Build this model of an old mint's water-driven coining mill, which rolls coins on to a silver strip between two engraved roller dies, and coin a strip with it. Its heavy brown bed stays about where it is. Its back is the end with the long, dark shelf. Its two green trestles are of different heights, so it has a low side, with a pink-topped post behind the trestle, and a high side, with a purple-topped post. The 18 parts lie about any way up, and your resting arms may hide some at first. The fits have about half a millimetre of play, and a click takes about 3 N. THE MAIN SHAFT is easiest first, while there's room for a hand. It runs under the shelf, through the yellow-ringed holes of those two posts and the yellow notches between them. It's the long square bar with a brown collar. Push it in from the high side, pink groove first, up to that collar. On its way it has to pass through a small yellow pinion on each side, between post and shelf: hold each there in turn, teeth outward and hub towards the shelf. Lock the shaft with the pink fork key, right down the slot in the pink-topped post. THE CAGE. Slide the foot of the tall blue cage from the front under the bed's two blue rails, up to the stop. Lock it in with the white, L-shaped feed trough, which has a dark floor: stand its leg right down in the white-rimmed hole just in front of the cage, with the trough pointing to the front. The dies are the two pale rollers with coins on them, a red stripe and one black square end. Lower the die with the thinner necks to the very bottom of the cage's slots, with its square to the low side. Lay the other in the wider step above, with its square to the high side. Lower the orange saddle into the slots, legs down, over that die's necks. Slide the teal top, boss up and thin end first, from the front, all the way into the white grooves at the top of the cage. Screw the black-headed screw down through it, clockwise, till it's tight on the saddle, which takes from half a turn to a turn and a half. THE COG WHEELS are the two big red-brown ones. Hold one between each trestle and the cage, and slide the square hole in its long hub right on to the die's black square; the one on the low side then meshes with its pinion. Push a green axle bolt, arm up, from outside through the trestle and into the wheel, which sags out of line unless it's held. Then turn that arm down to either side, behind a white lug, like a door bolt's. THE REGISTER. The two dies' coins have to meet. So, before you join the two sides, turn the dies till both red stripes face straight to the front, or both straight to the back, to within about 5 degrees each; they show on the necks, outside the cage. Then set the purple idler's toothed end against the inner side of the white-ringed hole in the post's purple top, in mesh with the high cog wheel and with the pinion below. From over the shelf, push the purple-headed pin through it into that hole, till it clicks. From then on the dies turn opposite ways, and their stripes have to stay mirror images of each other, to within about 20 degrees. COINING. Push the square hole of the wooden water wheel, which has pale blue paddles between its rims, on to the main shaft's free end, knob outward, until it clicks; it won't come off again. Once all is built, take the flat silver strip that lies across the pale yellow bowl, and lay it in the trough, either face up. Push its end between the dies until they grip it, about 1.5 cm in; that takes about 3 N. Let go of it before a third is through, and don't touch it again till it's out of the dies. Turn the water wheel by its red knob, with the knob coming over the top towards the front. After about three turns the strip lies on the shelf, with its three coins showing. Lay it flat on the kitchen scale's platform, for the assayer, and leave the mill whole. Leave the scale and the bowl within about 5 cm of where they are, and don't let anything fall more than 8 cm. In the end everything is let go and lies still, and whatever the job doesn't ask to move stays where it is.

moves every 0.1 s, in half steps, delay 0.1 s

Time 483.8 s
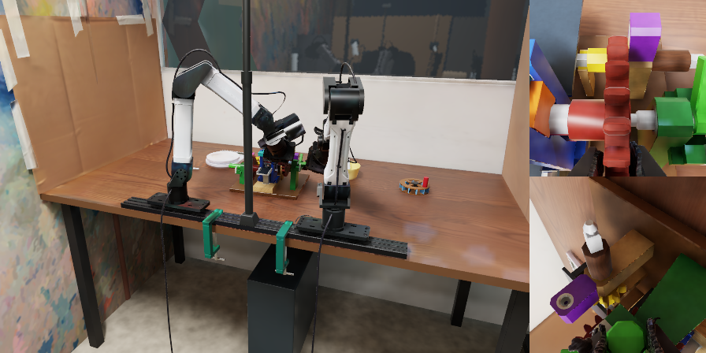C521 R543612583468557576478573436017 L522607583523563574596500471018

R487498498499494503490
R489498500501494502490
R489498498499494504490
R490498497499494504490
R491498499501494504490
R490498497501494502490
R490498497499494503490
R490498497
R491498499
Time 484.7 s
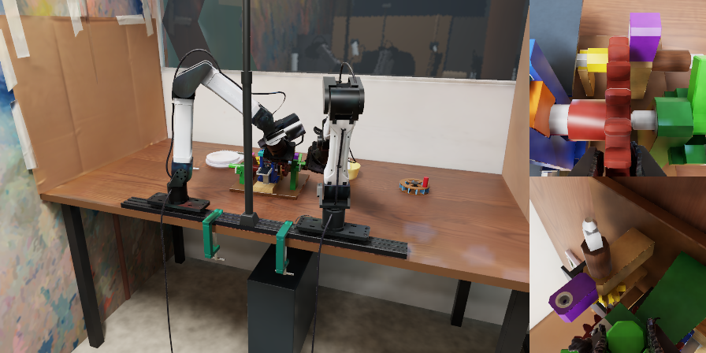C521 R543612583468557576478573435017 L522607583523563574596500471018

R491498499
R490498497
R491498499
R491498499
R493498498493496505490
R494500500485498505490
R494500500476498509490
R498500501471500513490
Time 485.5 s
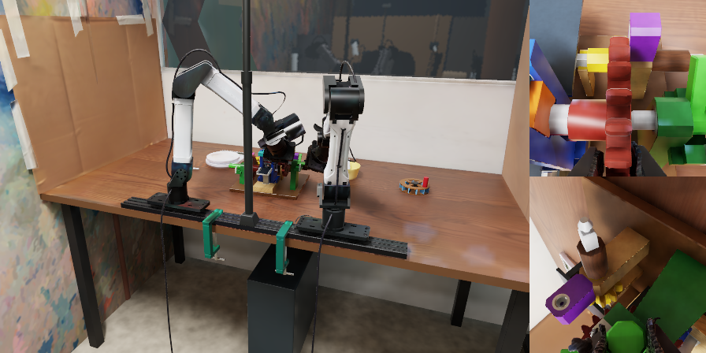C521 R542612583467561572477569431017 L522607583523563574596500471018

R498500501467500514490
R497500499468498516490
R498500501469500515490
R498500501469500515490
R497500499467500514490
